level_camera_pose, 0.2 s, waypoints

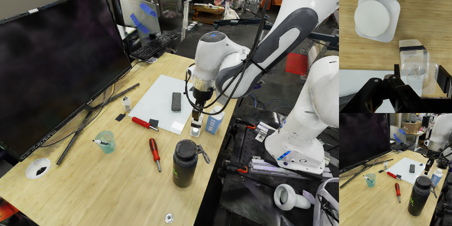R 125 580 511, 0 100 0, -41 0 -91, 53. Camera 717, 0 74 67, 100 0 0
R531645378500600500459500409053

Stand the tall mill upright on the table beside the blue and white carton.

R532645378500600499459500409074
